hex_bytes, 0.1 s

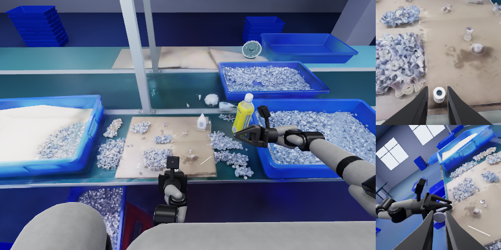R 186 508 451, -100 0 -1, -1 57 82, 13. L -45 655 391, 5 47 88, 100 0 -6, 21. Base. Camera 691, 0 71 70, 100 -1 0

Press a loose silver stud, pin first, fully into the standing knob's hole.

800800800800800800FFF7EF7FE806800800800C21800800800
